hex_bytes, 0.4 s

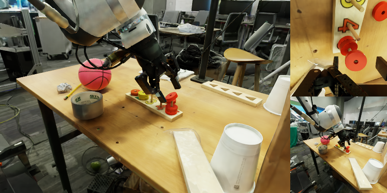R 77 233 493, 50 86 -10, 65 -30 70, 62. Camera 305, 1 44 90, 100 -2 0

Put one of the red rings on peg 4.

7FB7E68087FA7FC802E24
